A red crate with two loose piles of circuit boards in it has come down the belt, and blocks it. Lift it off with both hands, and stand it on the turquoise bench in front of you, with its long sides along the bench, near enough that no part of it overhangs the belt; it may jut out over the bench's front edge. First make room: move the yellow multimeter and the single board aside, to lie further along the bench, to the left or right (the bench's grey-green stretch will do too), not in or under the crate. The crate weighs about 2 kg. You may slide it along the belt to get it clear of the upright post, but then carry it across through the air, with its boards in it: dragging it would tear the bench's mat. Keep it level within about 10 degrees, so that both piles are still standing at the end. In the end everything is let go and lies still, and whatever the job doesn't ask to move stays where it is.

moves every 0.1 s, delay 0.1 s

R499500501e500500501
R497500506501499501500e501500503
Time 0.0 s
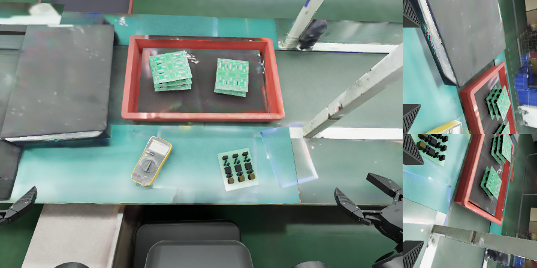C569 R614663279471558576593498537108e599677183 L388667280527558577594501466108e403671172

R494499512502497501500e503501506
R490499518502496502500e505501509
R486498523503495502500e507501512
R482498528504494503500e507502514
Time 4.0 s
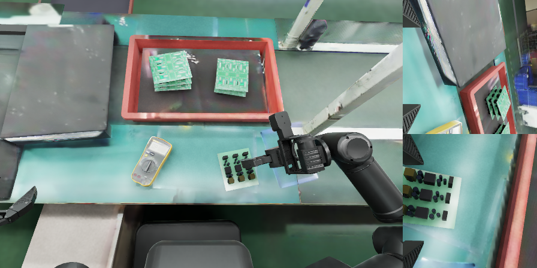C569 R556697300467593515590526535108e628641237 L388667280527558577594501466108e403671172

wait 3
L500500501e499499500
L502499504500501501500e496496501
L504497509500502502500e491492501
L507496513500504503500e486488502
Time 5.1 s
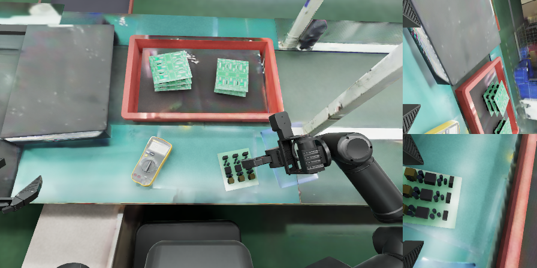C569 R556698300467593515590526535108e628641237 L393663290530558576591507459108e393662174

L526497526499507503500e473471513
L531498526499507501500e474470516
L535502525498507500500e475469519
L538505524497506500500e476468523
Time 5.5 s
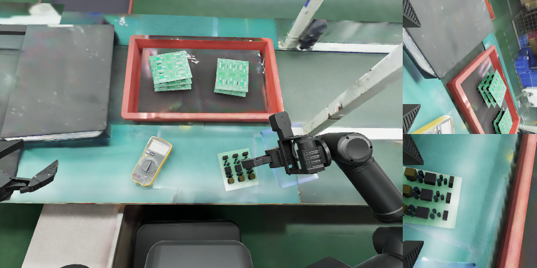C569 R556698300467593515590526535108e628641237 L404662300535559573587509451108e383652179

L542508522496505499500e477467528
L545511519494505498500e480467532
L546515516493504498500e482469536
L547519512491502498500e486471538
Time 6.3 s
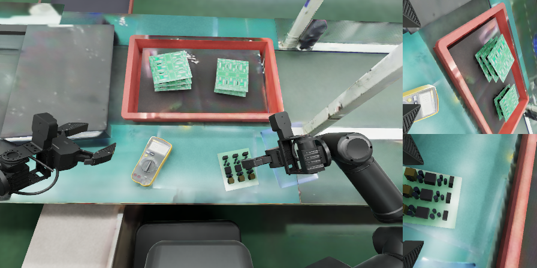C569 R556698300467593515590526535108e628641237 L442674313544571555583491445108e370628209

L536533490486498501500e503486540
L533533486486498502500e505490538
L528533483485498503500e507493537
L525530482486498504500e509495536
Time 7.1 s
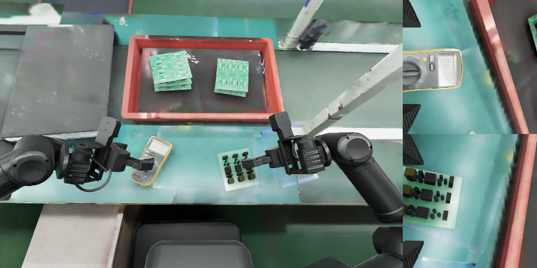C569 R556698300467593515590526535108e628641237 L463696302536589528587479456108e373622235

L506512488494499503500e506501513
L504507493496500502500e504501508
L501503498e502501503
hold
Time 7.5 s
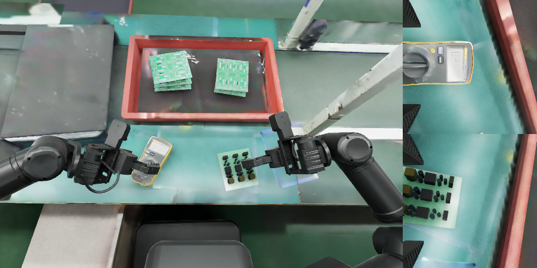C569 R556698300467593515590526535108e628641237 L465700298532592522588479458108e375622240

hold
hold
hold
R497504498500502496469 L501504501499500503500
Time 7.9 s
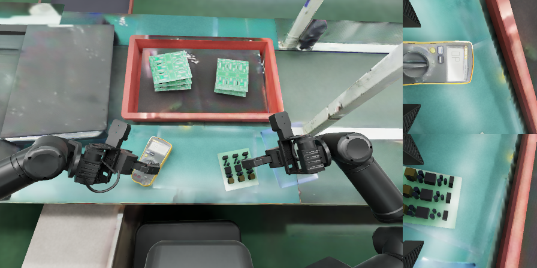C569 R556698300467593515590526535108e628641237 L465700298532592521588479458108e376622242

R494508497500504493469 L502506502498500506500
R490509495499503494473 L503507502498500506500
R490508495499502495486 L501506502499500506500
R492506497500502496500 L501505502499500505500
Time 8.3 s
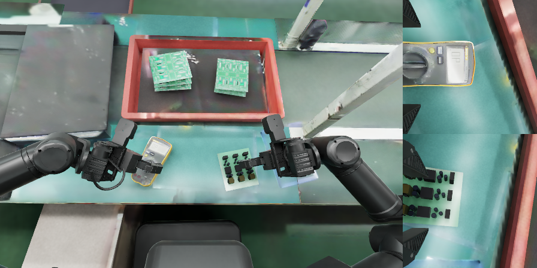C569 R555700299477596516593518531078e627643238 L466702298525595519590485458108e378621246

R492506497500502496468 L502504502498500504500
R493506497500502496468 L501504503499499504500
R492505496499502497475e498497507 L501504502499500504500
R494505497499502497491e500494507 L501504501499500504500
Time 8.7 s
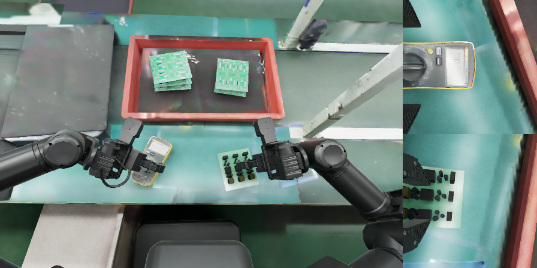C569 R552703298483597517595512528051e625645240 L466704299519597517590489459108e381621251

R497504499500502497500 L501504502499500504500
R497504499500501497500 L501503502499500503500
R495503499500501497500 L501502502499500502500
R495503499e499495506 L500502501499500502500
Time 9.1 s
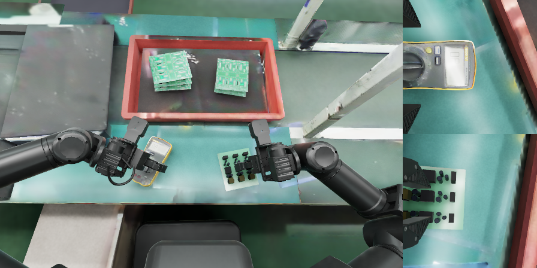C569 R552705297488598517597507525046e625644242 L467705299515598515591493459108e383620255

R495503499500501499500e501491506 L500502501500500503500
R500502500500502497500 L500502501
R498501500
R496501499500500499484 L500501501499499501500
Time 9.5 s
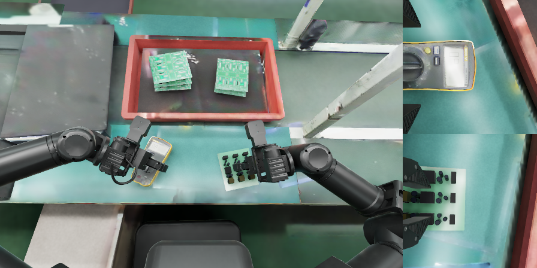C569 R550706296491598517597505523046e624642244 L467706300512598515591495459108e385620257

R497502500500500499484e500494504 L501502501
R497502499500501499487e501492505 L501502501500500502500
R500501501501501498495
R499502500 L501501500499500501500
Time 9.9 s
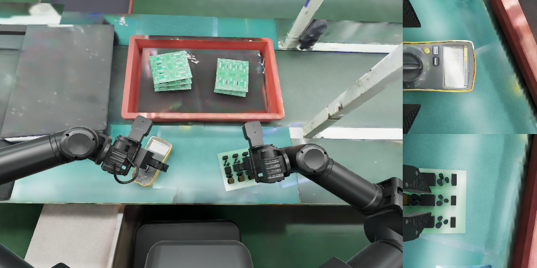C569 R550707296493598517597504523030e624641246 L467706300510599514591497459108e386620258

R498502500500501499500 L500501501499500502500
R497502500 L500502502
R496502499500501499500e499492506
R497502499e500490507 L500502501499500502500
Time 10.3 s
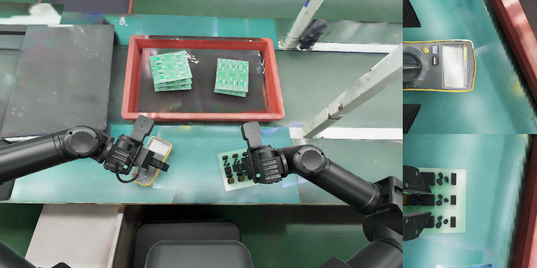C569 R549707296494598517598502521030e624641246 L467707300508599513591498459108e387619259

R500501500500500498500 L501502500
R500502500500501498500 L501502500
R498501500 L500501500500500501500
R498501500
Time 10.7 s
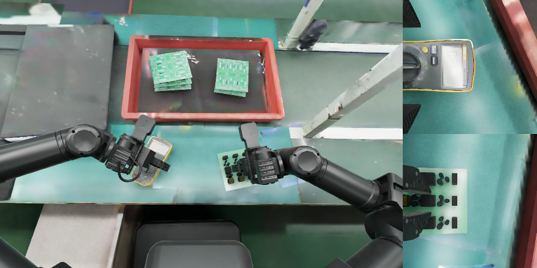C569 R549708295497598517598500520030e623639248 L467707300507599512591499459108e388619260

Re500495503
Re500494503
hold
hold
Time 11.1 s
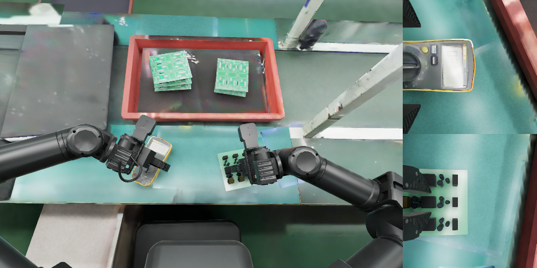C569 R548708295497599517598500520030e623639248 L467707300506599512591499459108e388619261

hold
hold
R499505501 L500506500
R499511500 L500512500
R499513499 L500514499
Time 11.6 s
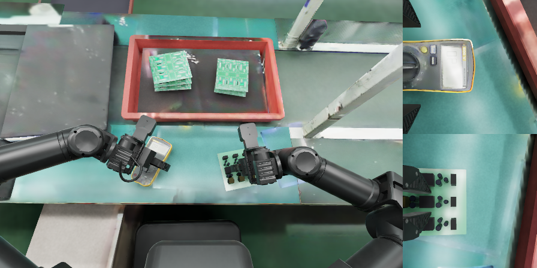C569 R548710296497598518598500520030e623639248 L467710300506599513591500459108e388620261

R499513498 L500513499
R499511499 L500511500
R500509499e500495503 L500510500
R500508499e500494503 L501508500
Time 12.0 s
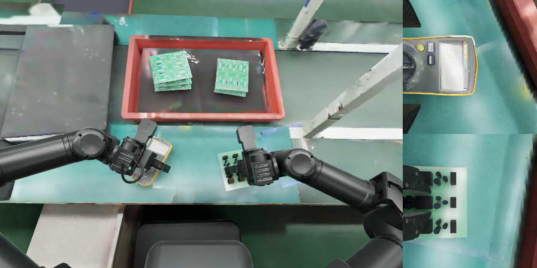C569 R548714295496598517598500520030e623640248 L467714300506599512591500459108e389622261

R502505501 L500508499
R501503500500500499471 L500505500500500500460
R501501500500500500471 L500502500500500500460
R500501500500500500479 L500500500500500500460
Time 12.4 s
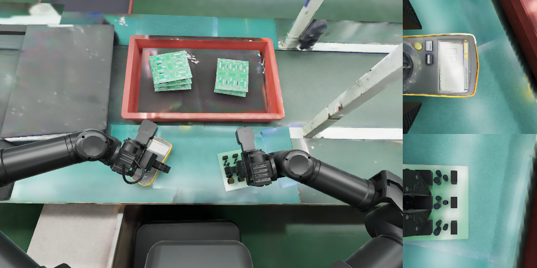C569 R548715295497598517598499520022e623639249 L467716300506599512591500459096e389623262

R500501500500500500479 L500500500500500500460
R500501500500500500479 L500500500500500500460
L501500500500500500460
L500500500500500500460
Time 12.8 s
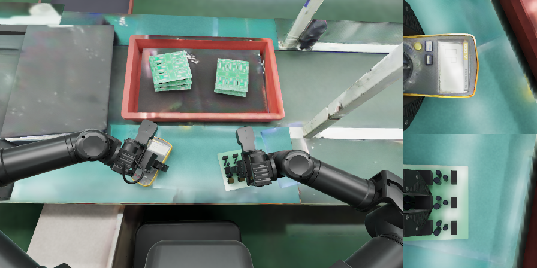C569 R548715295497598517598500520022e623639249 L467716300506599512591500459086e389622262

R503493500 L498492500
R505486500 L496485500
R516479500500501500490 L485478501501498500490
R525476500501502500490 L476475500501496500490
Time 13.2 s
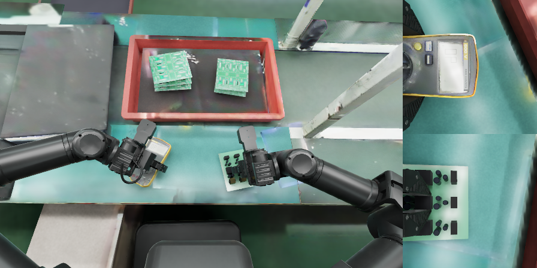C569 R550712295497599516598500520022e624637247 L465713299506599511591500459086e388621260

R534473500501503500490 L467473500501494500490
R537472499501503500490 L465472499501494500490
R537474500501503500490 L466473500501494500490
R533476499 L469475500501495499490
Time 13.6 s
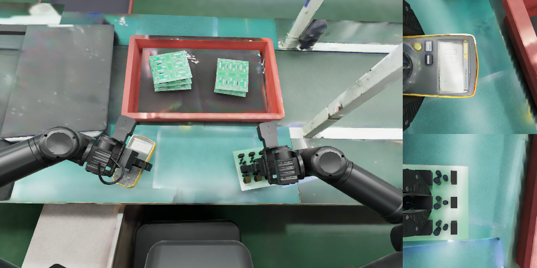C569 R564702294497599516599500517022e631628238 L451702297504599511595500468086e379619248

R526481500501502500490 L476480501502496499490
R520485501 L482484501502497500490
R510491501 L492491500
R504495502 L498495502
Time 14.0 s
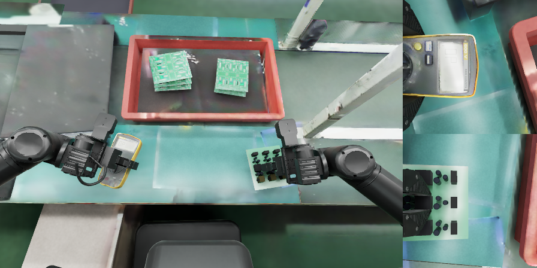C569 R572696294498599517599500515022e634624232 L443697297504599512596500472086e376619241

R500498501 L500497502
L500497501
L500498501
L500498502
L500498501
hold
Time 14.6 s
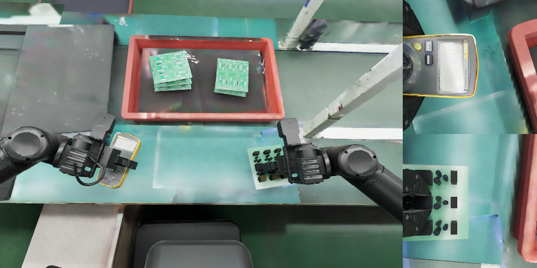C569 R572696294498598517599500515022e634623232 L443697297504599513596500471086e375619241

hold
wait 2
R506502499500501500490 L496502499499499500490
R512503499 L493503499
R516504499500502499490 L490504500500497500490
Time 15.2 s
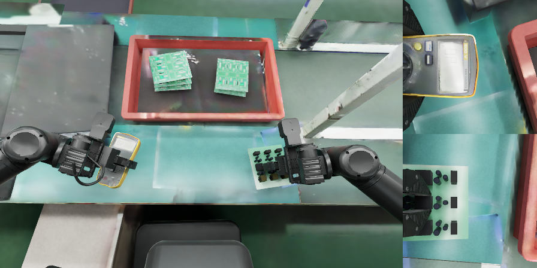C569 R574696294497598517599500515022e634622231 L442697297504599513596500472086e375619239

R516505498 L490505499
R515505498 L491505498500497500490
R516505498499501500490 L492505498
R515505498500502500490 L491505499500498500490
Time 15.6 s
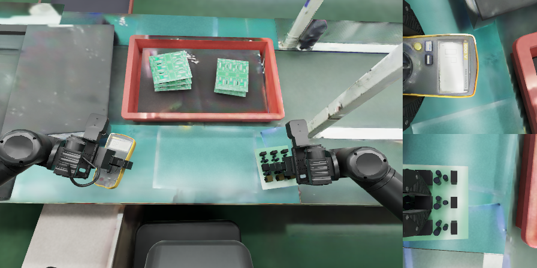C569 R580697294498598517599500513022e635621227 L438698296503599513597500476086e374620237

R513505498 L492505499
R512505497 L492505499499498500490
R513505497499501500490 L491505498499497500490
R516506498 L490505499500497500490
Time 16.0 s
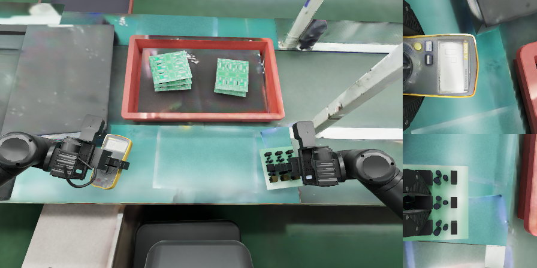C569 R585699294498598518599500511022e636619224 L435699296503599513598500478086e373621234

R516506498 L490505499500498500490
R515506497499501499490 L491505498500498500490
R515505497 L490506498500497500490
R515506497500502500490 L491506498
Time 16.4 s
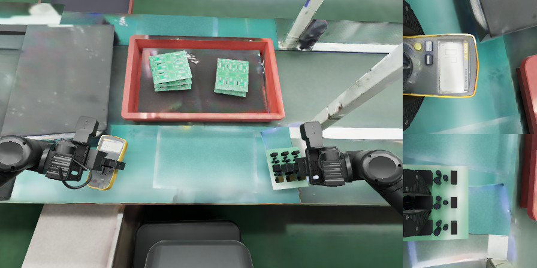C569 R590700294498598518599500511022e636618221 L431701296503599514598500481086e372622231

R514505497 L493504499499498500490
R514505497 L492504499
R514506497499501500490 L491505499500497500490
R516506497 L490506498500497500490
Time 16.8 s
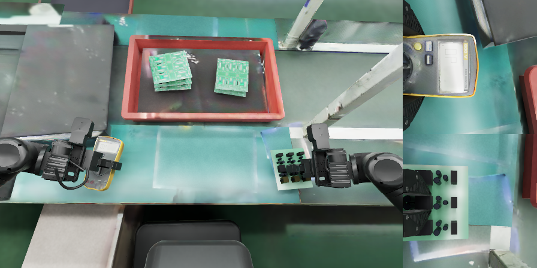C569 R596701293498598518600500509022e637617219 L428702295502599513599500484086e371623229

R516506497499502499490 L491505498499497500490
R515505497 L491505498
R514506497 L490505499500498500490
R515506497 L490505498500497500490
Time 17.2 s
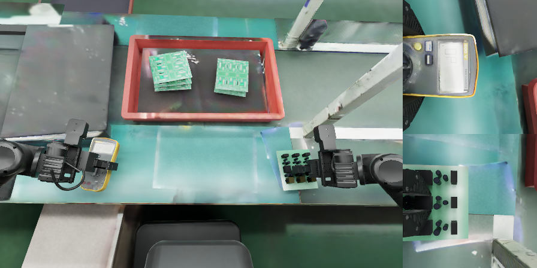C569 R601703293499598518600500507022e637616217 L425704295502599513599500487086e371623226

R514505497500501500490 L492505498
R514505497500502500490 L492505499500498500490
R515505497 L491505499500498500490
R515506497 L490505498499497500490
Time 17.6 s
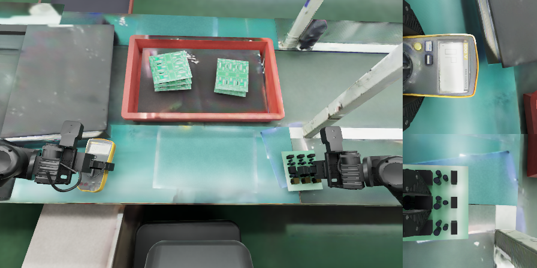C569 R607704293499598518600500506022e637615214 L421705294502599514600500490086e370624224

R515506497499502500490 L490505498
R515505497 L490505498500498500490
R516505498 L490506499500497500490
R516505497 L491506498
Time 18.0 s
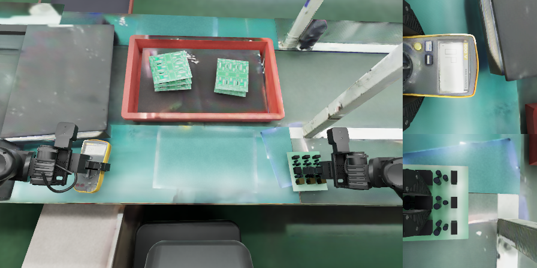C569 R613706292499598518600500504022e637614213 L418706294501599514600500493086e370625221

R514505498500501499490 L492505499500498500490
R513505498 L491504499500497500490
R512505498500502500490 L492504499
R513504498 L492505499499498500490
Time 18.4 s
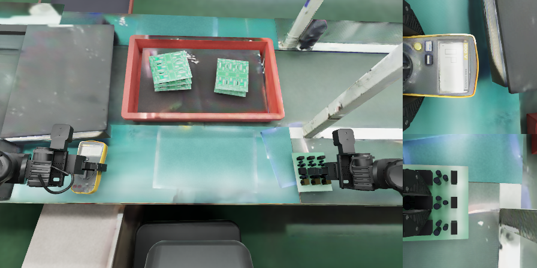C569 R618708292500598518600500504022e637614212 L414708293501599514600500497086e370626219

R512504498 L492504498499498500490
R510504498 L493504498
R509504497 L493505499500498500490
R509504498499501500490 L494505499
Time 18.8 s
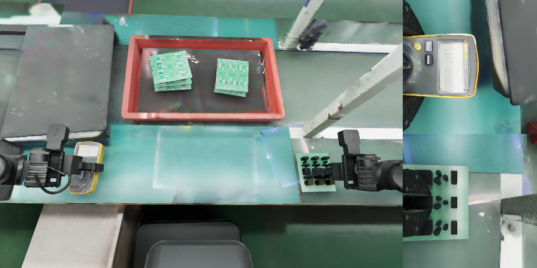C569 R622709292500598518600500502022e637613211 L411709293501599513600500499086e369626217

R508504498 L493505499
R506504499 L494504499500498500490
R503506498 L495505499
R503507498 L497506499
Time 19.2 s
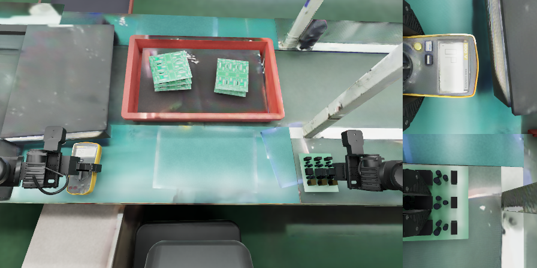C569 R625710292500598518600500501022e637614211 L409710293500599514600500501086e369627216

R502507498 L498506499
R502506499 L497506499
R502505499 L497505500
R502505499 L498505500
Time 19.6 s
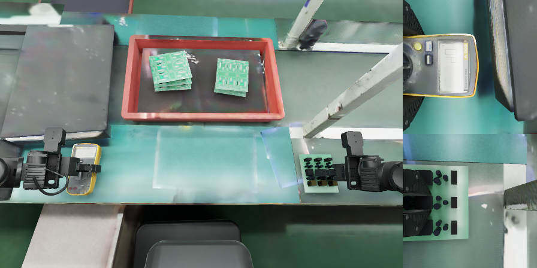C569 R626711291500598517600500501022e637614211 L408712292500599514600500501086e369627216

R501504500 L498504500
R501504500 L499503499
R500505500 L499503500
R500505499 L499504500
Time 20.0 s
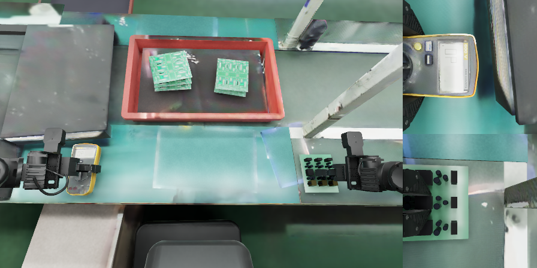C569 R627712292500598517600500501022e637614211 L408713292500599514600500501086e369627216

R500505499 L499504500
R500504499 L499504499
R500505499 L500504500
R500505499 L500504500
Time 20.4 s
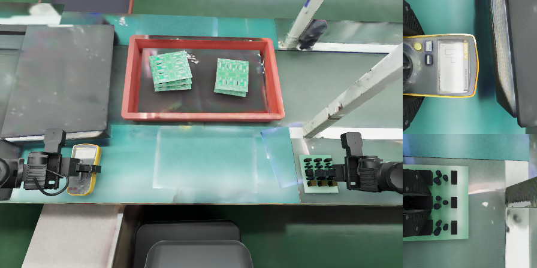C569 R627713291500598517600500501022e637614211 L408714292500599514600500501086e369627216

R500505499 L500504500
R500504500 L499504500
R500504500 L499504500
R500505499 L499504500
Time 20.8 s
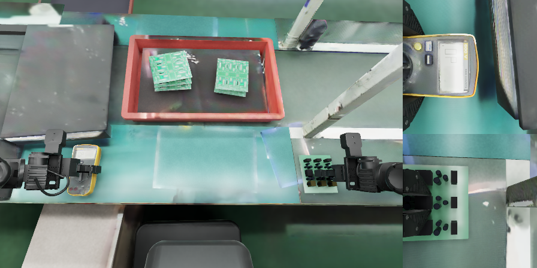C569 R627714292500598517600500501022e637614211 L407715292500599514600500501086e369627216

R500504499 L500503500
R500503499500501500514 L500502500500499500523
R499502500500501500508 L500501500500500500523
R499502499500500500507 L500501499499500500521
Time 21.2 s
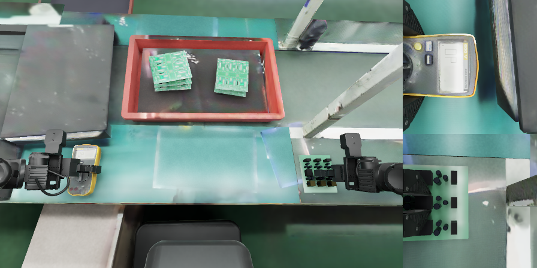C569 R627715292500598518600500500028e637614211 L407716293500599514600499502097e369627216

R499503498 L500501499499500501511
R500503498
R500502498
hold
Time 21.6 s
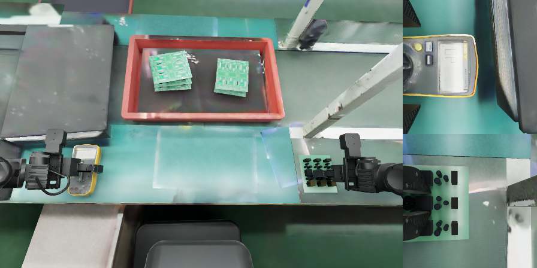C569 R627715291500598518600500501029e637614211 L407716292500599513600500502108e369627216

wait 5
R500491500 L500491500
R500482500 L500482500
R495468506 L501470507502500500500
R490461509502500499500 L503463513
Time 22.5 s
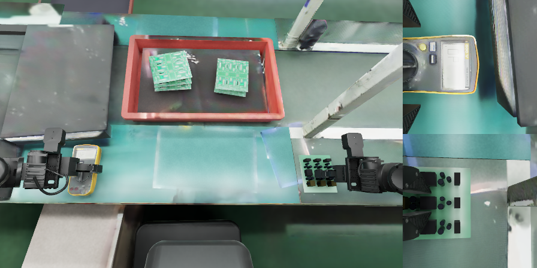C569 R627711290500599517600500501029e637613211 L408711292500599512600500502108e369627216

R489470512504500499523 L504473515503500500500
R489484510504499500523 L503486514
R489490508503499500518 L503492511
R489490508502500500507 L503491513502500500500
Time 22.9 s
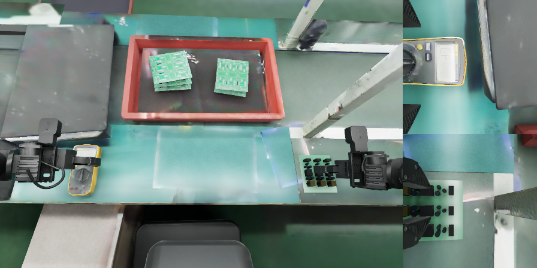C569 R622702293501598520600499501048e637613210 L410703296500599515600500502108e370625219

R488490509502500500500 L502491513
R488490509503500500500 L503491512502499500500
R488490509503499500500 L503492511
R489490508 L503492511502500500460
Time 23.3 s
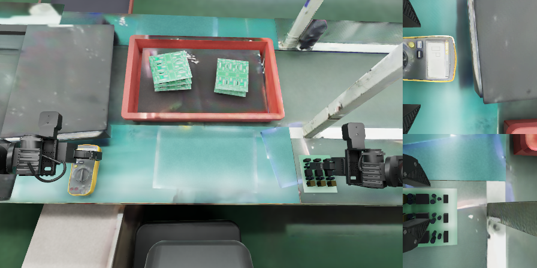C569 R618699296501597523600499501052e637613211 L411700301500599516600500502108e370624222

R488490508503500500500 L503491512502500500460
R487490508503500500500 L503491512502500500460
R488490507503500500500 L503491512502500500464
R489490509 L503491512502500500480
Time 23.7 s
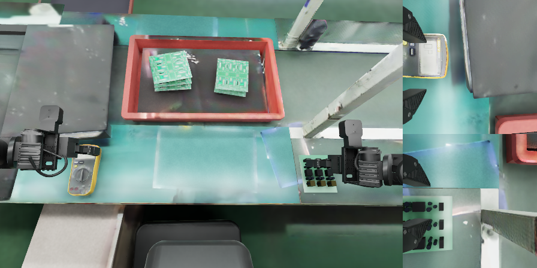C569 R614695298501597526600498500052e637613211 L412697305500598518600500502068e370623225

R488490509502499500500 L503491512502499500489
R488490509503499500500 L503492512
R488490508503499500500 L503492511
R488490508 L503491512502500500500
